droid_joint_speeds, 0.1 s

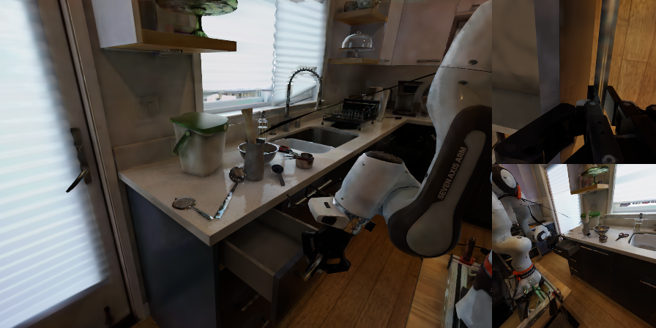R joints 29 1 0 -168 6 188 -68, 363 184 -65, 28 13 -95, -96 1 -28, 13. Camera 173 661 417, 62 -69 -36, -74 -67 1

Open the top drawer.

[-0.20, 0.01, 0.20, 0.01, -0.07, 0.02, 0.06, 1.00]
